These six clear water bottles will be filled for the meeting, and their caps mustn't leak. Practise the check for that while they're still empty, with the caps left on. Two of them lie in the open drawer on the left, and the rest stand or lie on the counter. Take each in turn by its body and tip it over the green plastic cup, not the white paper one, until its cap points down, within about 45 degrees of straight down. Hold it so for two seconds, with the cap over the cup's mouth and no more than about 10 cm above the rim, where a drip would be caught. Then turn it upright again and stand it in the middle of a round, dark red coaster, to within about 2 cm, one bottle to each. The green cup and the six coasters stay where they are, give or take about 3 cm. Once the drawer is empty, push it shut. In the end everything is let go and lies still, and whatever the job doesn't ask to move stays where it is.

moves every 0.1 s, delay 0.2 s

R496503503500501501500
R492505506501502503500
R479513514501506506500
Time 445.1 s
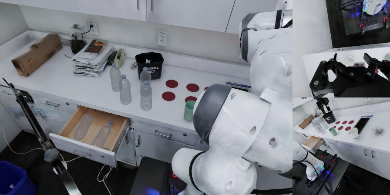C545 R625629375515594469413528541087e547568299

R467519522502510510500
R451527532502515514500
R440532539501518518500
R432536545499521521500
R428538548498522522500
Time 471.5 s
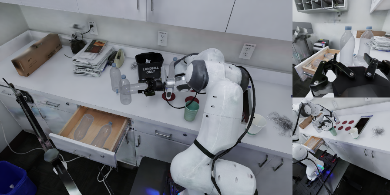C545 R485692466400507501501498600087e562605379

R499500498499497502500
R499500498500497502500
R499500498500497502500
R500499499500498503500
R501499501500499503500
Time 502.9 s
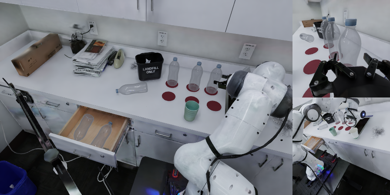C545 R617696489433524570573500569087e597611366

R480468443490493487500
R457475453488490486500
R447481462488490486500
R444489470488491486500
R444495474488492486500
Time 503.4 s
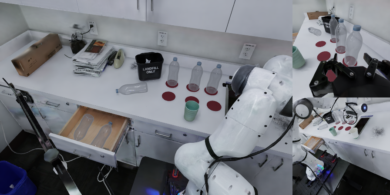C545 R620687473431538562566497575087e595600359

R441499478489491485500
R438500481489490484500
R427502485488488481500
R418502488488486478500
R410503492489485477500
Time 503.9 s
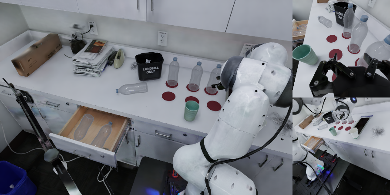C545 R600687469432559543553499585087e582589357

R406503494491485477500
R405504496493486477500
R406505496494487477500
R408505497496487478500
R409505499498487479500
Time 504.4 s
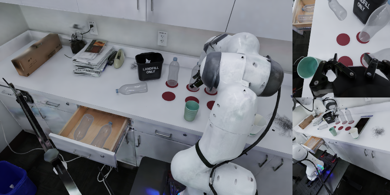C545 R566691471446582519533500594087e565584358

R411505500499486480500
R412505502500486480500
R412505507502486481500
R410507512503486481500
R409509516505487482500
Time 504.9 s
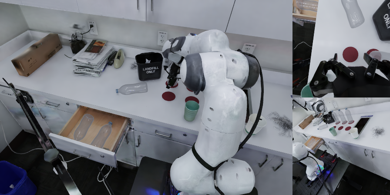C545 R530694473469595505514499599087e550584360

R407511518507487483500
R411511519509487485500
R415510519510487486500
R429508518510489488500
R439506517510491490500
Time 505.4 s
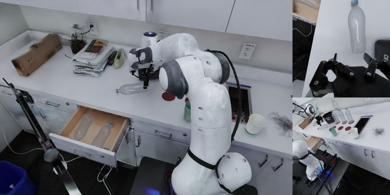C545 R495697476493599508495492600087e535589364

R456504514508493493500
R468502511506495496500
R483500509504497498500
R492499506503498500500
R496498504
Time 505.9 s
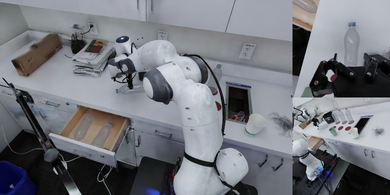C545 R475700480504598518484483597087e524596368

R497497502
R496497500
R495498499
R495498498
R496499498
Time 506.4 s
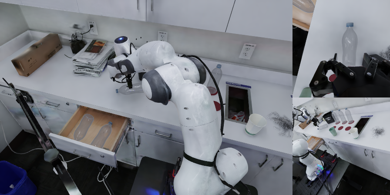C545 R474699482505598519483482597087e523598368

R498500497
R499500497
R500500497
R500500497
R500500497
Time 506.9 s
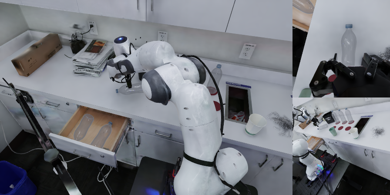C545 R473699482504598520483481597087e522598368

R501500497
R501500497
R502500498
R502499498
R501498499
R501498499
R500498499
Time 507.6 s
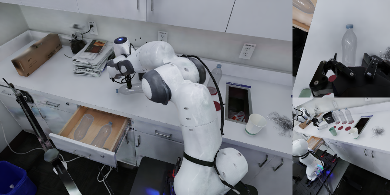C545 R473700482504598520482481597087e522598368

R500499498
hold
hold
hold
hold
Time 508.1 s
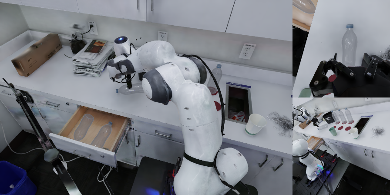C545 R474699482504598520482481597087e523597368

hold
R499504503
R497509505
R495523509501500499500
R493536514
R495547516
R497552518
R498546520
R499539522502501498500
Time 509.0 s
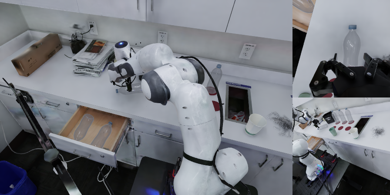C545 R473708482504598519481482597087e522600370

R499528521502501498500
R501525515501501497500
R500519513501501497500
R500513513502501497500
R499507513502501498500
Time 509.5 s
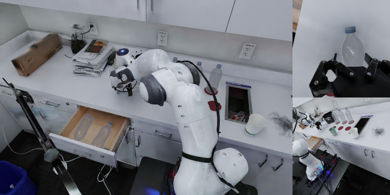C545 R473719484503598519482482597087e520607374

R499505513502501498500
R499504513503501498500
R499505512502501498500
R499504511502501498500
R498503508502501498500
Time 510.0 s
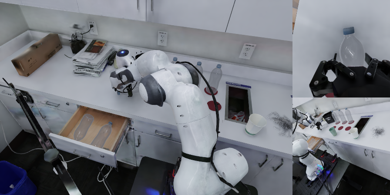C545 R473720485503598519482482597087e520608375

R498502505501501498460
R499501502501501499460
R500500500500501499460
R502499499500501499460
R503493498499501500460
